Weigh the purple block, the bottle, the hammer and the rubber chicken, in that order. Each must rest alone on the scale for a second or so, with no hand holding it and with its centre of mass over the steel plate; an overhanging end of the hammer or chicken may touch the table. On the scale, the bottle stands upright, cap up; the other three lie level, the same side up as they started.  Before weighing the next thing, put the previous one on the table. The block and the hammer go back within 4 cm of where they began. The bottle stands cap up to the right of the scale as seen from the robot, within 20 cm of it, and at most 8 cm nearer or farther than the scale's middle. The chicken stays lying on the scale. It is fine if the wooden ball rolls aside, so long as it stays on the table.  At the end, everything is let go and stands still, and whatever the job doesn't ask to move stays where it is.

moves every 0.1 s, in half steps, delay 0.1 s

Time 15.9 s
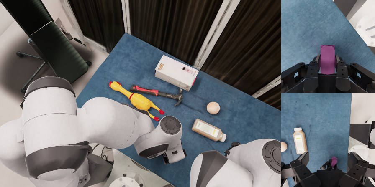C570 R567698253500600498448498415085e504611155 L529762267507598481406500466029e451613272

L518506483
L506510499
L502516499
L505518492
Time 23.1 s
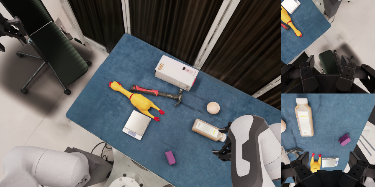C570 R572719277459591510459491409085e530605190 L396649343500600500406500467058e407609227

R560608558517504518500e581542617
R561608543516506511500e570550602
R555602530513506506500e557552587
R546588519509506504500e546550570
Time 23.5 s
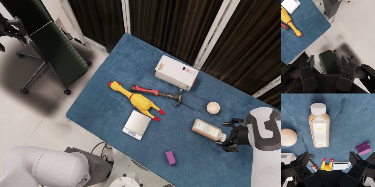C570 R586746288449583522456497410085e547614215 L396649343500600500406500467058e407609227

R538566512507504500500e532540551
R520538507e516524528
R507512503e503508510
hold
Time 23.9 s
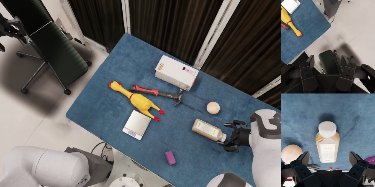C570 R591755289449582526455499411085e553621224 L396649343500600500406500467058e407609227

R501496502
hold
hold
hold
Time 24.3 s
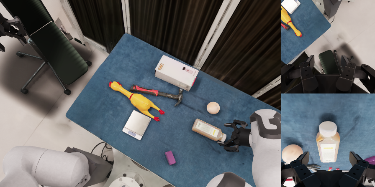C570 R591755289449582526455500411085e552621224 L396649343500600500406500467058e407609227

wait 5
R486518508
R472536516
R470546520
R480540517
R488526512
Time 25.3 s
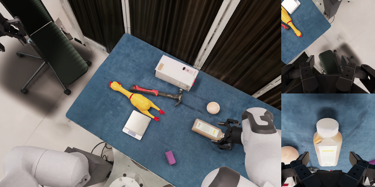C570 R586761292449582525455499411085e552623227 L396649343500600500406500467058e407609227

R494514506
R494514506
R494514506
R492518507
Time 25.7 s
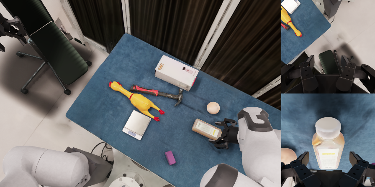C570 R584764293449582526454500411085e553625229 L396649343500600500406500467058e407609227

R492516507
R495514508
R494514506
R496514505
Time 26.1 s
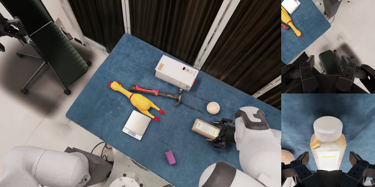C570 R582767294449582526454499411085e553626230 L396649343500600500406500467058e407609227

R498510504500500500460
R500504504500500500460
R502504503500500500460
R501502502500500500460
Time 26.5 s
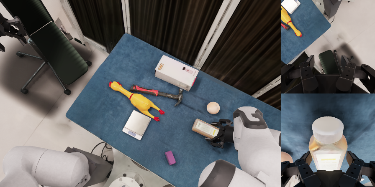C570 R581769294449582526454499411069e553627231 L396649343500600500406500467058e407609227

R501502502500500500460
R499502503500500500460
R499502503500500500460
R498472501500500500460
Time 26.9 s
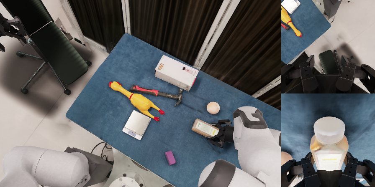C570 R581769295449582526454499411057e553626231 L396649343500600500406500467058e407609227

R498444501
R482414501498500497490
R468408501496500493490
R449438500489500481490
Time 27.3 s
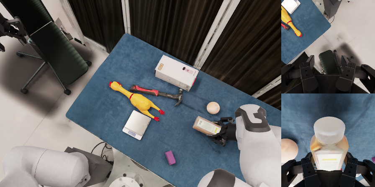C570 R580757296450583525454500411057e548620225 L396649343500600500406500467058e407609227

R446464504485500471490
R442484504483500468490
R442486504484502472490
R447488501485502471490
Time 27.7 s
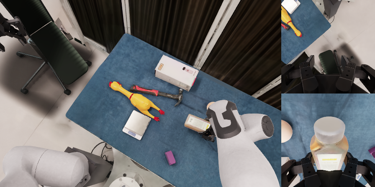C570 R567750297467593516454499411057e537612217 L396649343500600500406500467058e407609227

R447490501485500471490
R445490505484500470490
R445490505484502470490
R447490506485502471490
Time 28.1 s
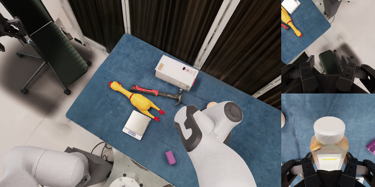C570 R555748298487599505454499411057e530610214 L396649343500600500406500467058e407609227

R448490503485502471490
R450488506484502470490
R449486507484502470490
R447488508485502471490
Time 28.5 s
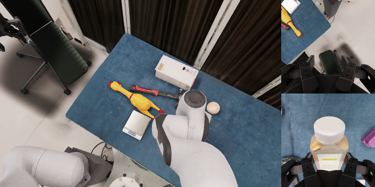C570 R543747299508600494453499412057e524610214 L396649343500600500406500467058e407609227

R448490510485500471490
R448490510484500470490
R448488510484502470490
R448488510485502471490
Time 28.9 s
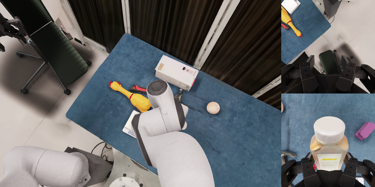C570 R529746300531593481452498412057e517612220 L396649343500600500406500467058e407609227

R448488510485502471490
R446488511484500470490
R444488512484500470490
R444488512485502471490
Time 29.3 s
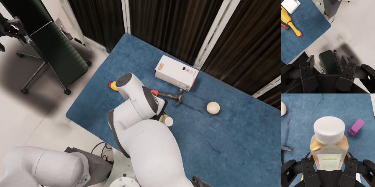C570 R518744302547584473452498412057e509617227 L396649343500600500406500467058e407609227

R449486512485502471490
R449484512484500470490
R444486512484500470490
R443492513485502471490
